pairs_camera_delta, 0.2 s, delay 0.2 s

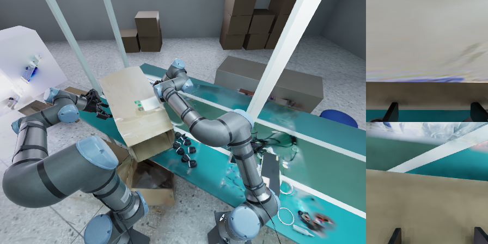R -192 -171 1077, -55 54 64, 49 83 -28, 88. L -461 -67 959, 46 19 87, 51 74 -43, 88. Camera 989, -1 -66 -75

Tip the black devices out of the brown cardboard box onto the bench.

R: position x=-14 y=+18 z=+17 rotation rx=-2.6 ry=+3.0 rz=+1.4 | L: position x=-15 y=+2 z=+32 rotation rx=-2.3 ry=+3.5 rz=+1.6
